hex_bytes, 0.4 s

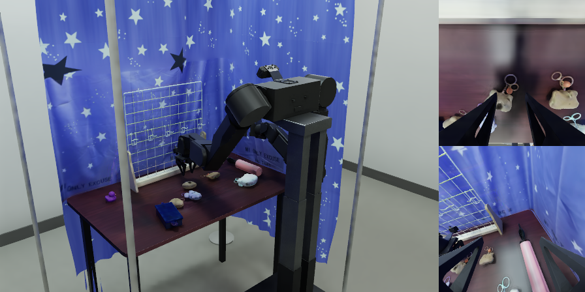R 143 653 1994, -60 35 72, 80 30 52, 99. L -160 819 1863, 0 100 0, 75 0 66, 49. Camera 881, 0 34 94, 100 0 0

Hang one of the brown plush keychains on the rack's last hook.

80080080080080080002684D7F28DB7EF87186080D
